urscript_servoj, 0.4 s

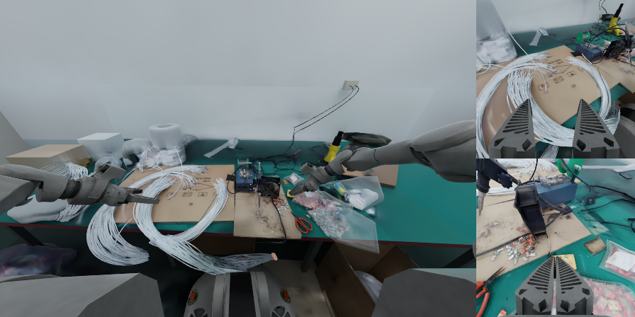R joints 30 -51 -146 -59 75 6 50, 474 -315 29, 26 50 -82, 89 -46 0, 1. L joints 96 54 -43 -119 -25 59 -57, 333 419 144, 61 -36 -71, -50 -87 0, 119. Base. Camera -129 24 586, 88 -2 -47, -2 -100 1
servoj([0.5150, -0.8816, -2.5543, -1.0263, 1.3154, 0.1001, 0.8648]) # right
rq_move(252) # right
servoj([1.6758, 0.9342, -0.7516, -2.0714, -0.4353, 1.0333, -0.9896]) # left
rq_move(2) # left
set_base([0.000, 0.000, 0.0000])

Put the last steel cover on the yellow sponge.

servoj([0.5090, -0.8805, -2.5499, -1.0219, 1.3162, 0.1054, 0.8615]) # right
rq_move(255) # right
